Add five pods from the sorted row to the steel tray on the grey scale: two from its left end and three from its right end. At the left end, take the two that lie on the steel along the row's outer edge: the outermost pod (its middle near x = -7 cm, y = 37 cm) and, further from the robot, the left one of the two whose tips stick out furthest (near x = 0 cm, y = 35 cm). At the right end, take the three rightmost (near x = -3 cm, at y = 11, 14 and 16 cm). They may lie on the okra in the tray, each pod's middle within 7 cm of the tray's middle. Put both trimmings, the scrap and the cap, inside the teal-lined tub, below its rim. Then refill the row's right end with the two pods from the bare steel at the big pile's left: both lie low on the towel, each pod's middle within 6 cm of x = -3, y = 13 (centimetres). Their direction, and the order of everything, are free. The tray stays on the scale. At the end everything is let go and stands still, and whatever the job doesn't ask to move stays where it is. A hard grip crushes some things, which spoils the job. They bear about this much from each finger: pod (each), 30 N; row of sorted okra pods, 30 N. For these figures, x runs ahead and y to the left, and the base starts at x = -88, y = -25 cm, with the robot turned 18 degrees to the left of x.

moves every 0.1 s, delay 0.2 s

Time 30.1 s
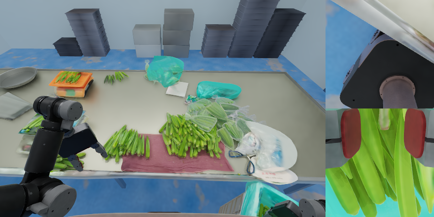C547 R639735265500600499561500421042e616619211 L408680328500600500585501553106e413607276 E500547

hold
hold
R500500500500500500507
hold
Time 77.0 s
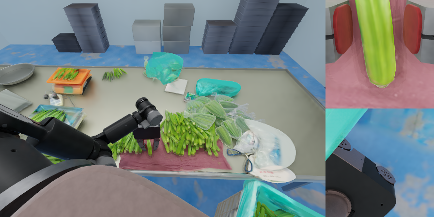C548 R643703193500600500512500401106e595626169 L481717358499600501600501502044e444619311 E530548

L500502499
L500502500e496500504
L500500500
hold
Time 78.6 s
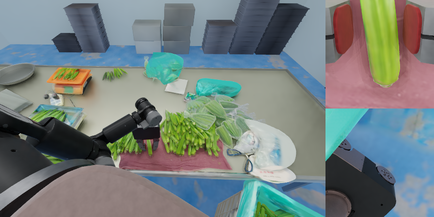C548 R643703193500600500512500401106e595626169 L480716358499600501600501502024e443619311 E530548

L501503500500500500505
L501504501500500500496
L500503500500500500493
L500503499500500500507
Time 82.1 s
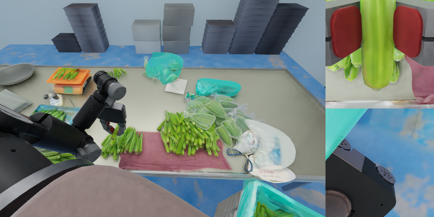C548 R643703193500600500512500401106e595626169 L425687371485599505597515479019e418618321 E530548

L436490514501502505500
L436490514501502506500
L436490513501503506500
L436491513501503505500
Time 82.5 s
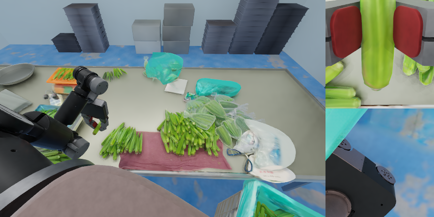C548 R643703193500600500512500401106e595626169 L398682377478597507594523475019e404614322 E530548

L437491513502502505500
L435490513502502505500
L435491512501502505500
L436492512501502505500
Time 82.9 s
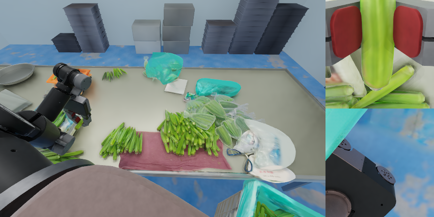C548 R643703193500600500512500401106e595626169 L371678383472595511591530471019e390609321 E530548

L436494512501502505500
L435495512501501504500
L435496512501501504500
L436496513501501504500
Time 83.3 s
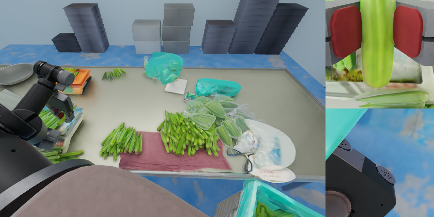C548 R643703193500600500512500401106e595626169 L344676389466593513587537468019e381602320 E530548

L437497512500502503500
L440497511500502503500
L448497509501500503500
L458499507501500503500
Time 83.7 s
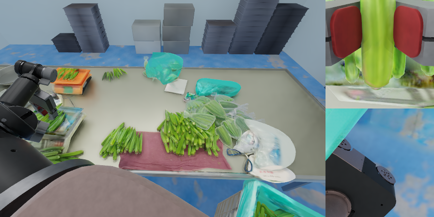C548 R643703193500600500512500401106e595626169 L317675395461591515584541466019e375593323 E530548

L475508505
L488515502
L496516500
L500515500
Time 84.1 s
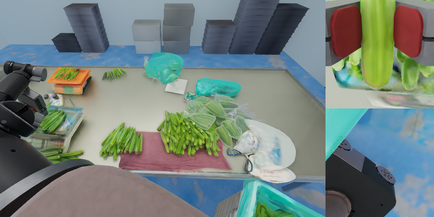C548 R643703193500600500512500401106e595626169 L304677397458589516583545466019e373587326 E530548

L501509500
L501503499
L500500500
hold
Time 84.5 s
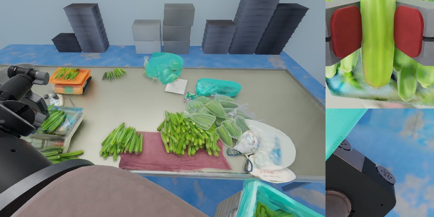C548 R643703193500600500512500401106e595626169 L304681398459590516583544466019e374587327 E530548

hold
hold
hold
L500498500500500500512
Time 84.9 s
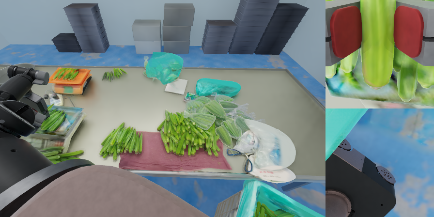C548 R643703193500600500512500401106e595626169 L304681397459590516583544466019e374587327 E530548

L500496500500500500512
L501496500500500500510
L501496500500500500513
L500497501
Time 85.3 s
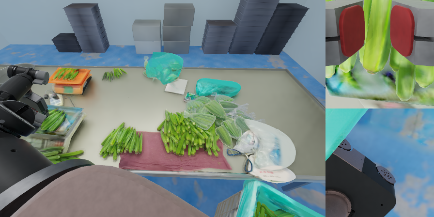C548 R643703193500600500512500401106e595626169 L305681398459590516583544466036e374587327 E530548

hold
L500500500500500500511
hold
hold
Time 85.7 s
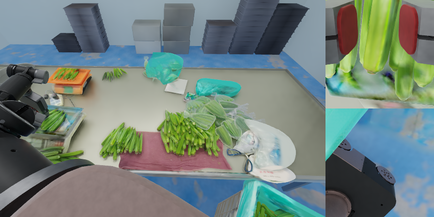C548 R643703193500600500512500401106e595626169 L305680398459590516583544466038e374587327 E530548

L500500500500500500507
hold
hold
L500500500500500500505
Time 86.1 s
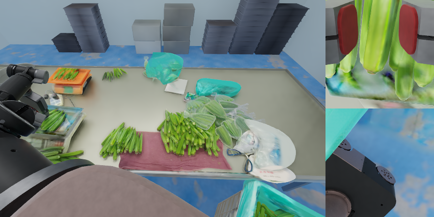C548 R643703193500600500512500401106e595626169 L305680398459590516583544466031e374587327 E530548

L500500500500500500508
hold
hold
L500500500500500500510
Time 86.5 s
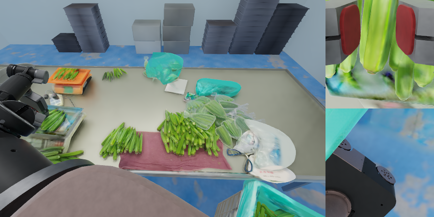C548 R643703193500600500512500401106e595626169 L305680398459590516583544466027e374587327 E530548

hold
hold
L500500500500500500506
L501500500500501500507
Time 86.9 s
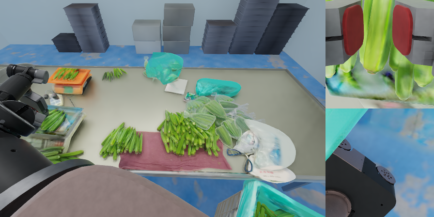C548 R643703193500600500512500401106e595626169 L305680398459590516583544466036e374587327 E530548

hold
hold
L500500501500500500511
hold
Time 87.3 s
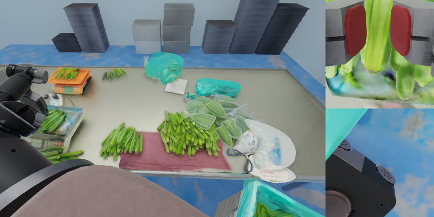C548 R643703193500600500512500401106e595626169 L305680398459590517583544466039e374587327 E530548

hold
L500500500500500500508
hold
hold
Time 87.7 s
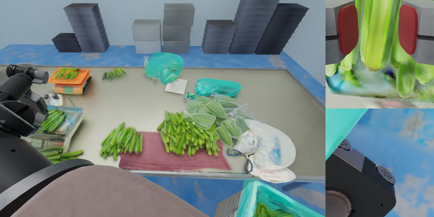C548 R643703193500600500512500401106e595626169 L305680397459590516583544466038e374587327 E530548

L500500500500500500507
L500500500500500500506
hold
hold
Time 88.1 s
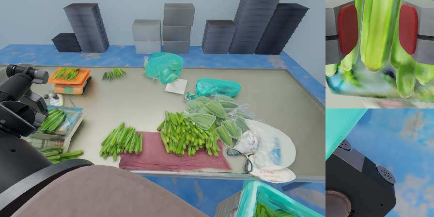C548 R643703193500600500512500401106e595626169 L305680397459590516583544466031e374588327 E530548

L503492499500500500510
L505484498
L517484494500500499500
L529486489499500497511
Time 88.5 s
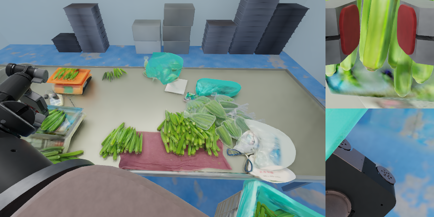C548 R643703193500600500512500401106e595626169 L307677397460590516583543465025e374589325 E530548

L542495482498500496500
L553502480499500495500
L558505478498500494509
L557504478498500494500
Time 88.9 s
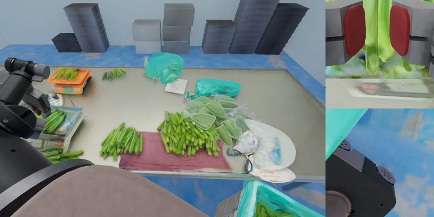C548 R643703193500600500512500401106e595626169 L324673390465592515585538465038e375595321 E530548

L558505480498500494500
L557506482498500495507
L559506484499498495515
L559507486499495495507
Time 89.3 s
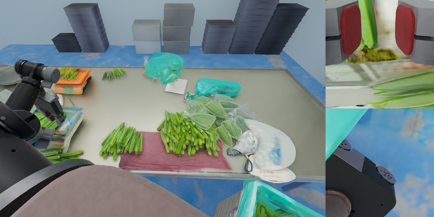C548 R643703193500600500512500401106e595626169 L348675380472595510588530464039e380604317 E530548

L561507487499494495510
L560507488500495496513
L561508489500495496508
L562509489499495495511
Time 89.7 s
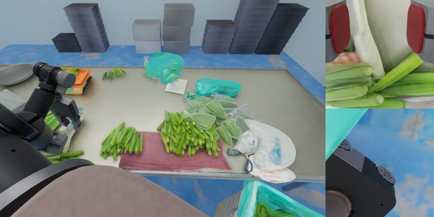C548 R643703193500600500512500401106e595626169 L373678374477597507593524472047e390611317 E530548

L561508489499495495509
L562508488499495495510
L562508488499495495509
L562508488500495496509
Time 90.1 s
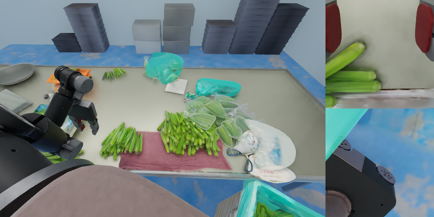C548 R643703193500600500512500401106e595626169 L399682368483598504596517480064e404617318 E530548

L562508488500495496509e544508495
L562507488499495495510e545506494
L563507488499494495509
L561508488499494495511
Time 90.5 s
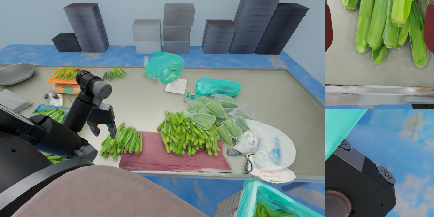C548 R643703193500600500512501401106e595626169 L425685363489599503599511489076e420620316 E530548

L561508487499495495509
L561507486499495496512
L557508487499495496509
L553509488499495496512
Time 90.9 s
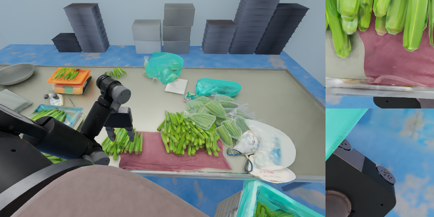C548 R643703193500600500512501401106e595626169 L450689357495600501600505498090e435621312 E530548

L540514489499497497500
L528519490500500499506
L516516493
L510511494
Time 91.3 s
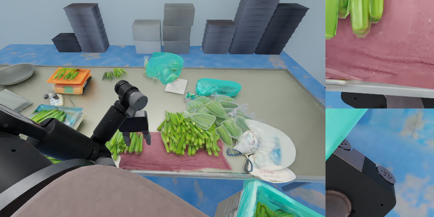C548 R643703193500600500512501401106e595626169 L469695354500600501600500503098e443620308 E530548

L504505497499500500507
hold
hold
L500500500500500500506
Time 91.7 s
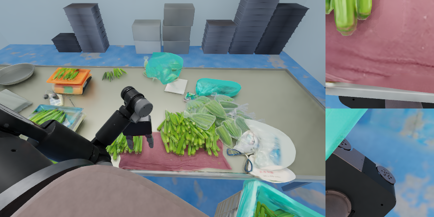C548 R643703193500600500512501401106e595626169 L471697352499600500600501503096e444621306 E530548

hold
hold
L500500500500500500507
hold
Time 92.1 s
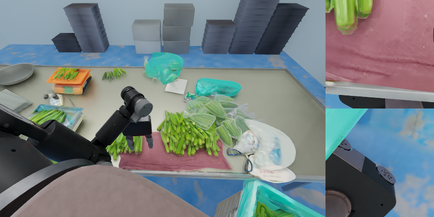C548 R643703193500600500512501401106e595626169 L471697352499600500600501503103e444621306 E530548

hold
L500500500500500500507
hold
hold
